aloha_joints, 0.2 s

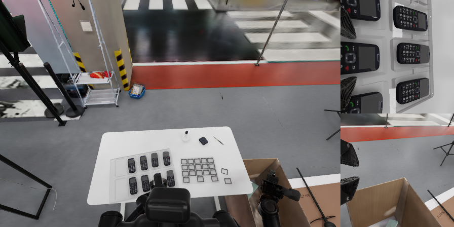R joints 41 -39 -43 -121 -129 -23 -50, 332 -678 205, 57 -53 -62, -64 19 -75, 19. L joints 5 20 -41 -118 48 31 67, 376 69 16, 71 9 -70, 14 -99 1, 64. Camera -55 1 1279, 65 -2 -76, -3 -100 1
[0.085, 0.354, -0.712, -2.064, 0.838, 0.536, 1.164, 0.68, 0.718, -0.674, -0.742, -2.113, -2.246, -0.401, -0.869, 0.20]

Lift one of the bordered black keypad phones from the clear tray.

[0.082, 0.352, -0.713, -2.053, 0.835, 0.531, 1.160, 0.65, 0.796, -0.670, -0.727, -2.232, -2.189, -0.285, -0.934, 0.22]
